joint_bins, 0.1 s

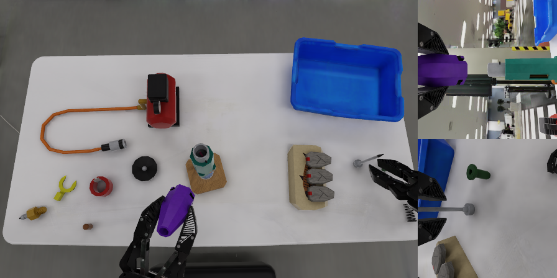R joints -74 -86 116 -90 109 4 -16, 434 -449 80, 60 37 -71, -52 86 0, 25. L joints 108 121 56 -156 -145 8 -86, 322 57 365, 94 -33 0, 33 94 0, 44. Camera 302 -1 849, 27 1 -96, 0 -100 -1

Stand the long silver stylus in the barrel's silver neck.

129 132 129 131 126 130 128 60 128 128 128 128 128 128 128 81
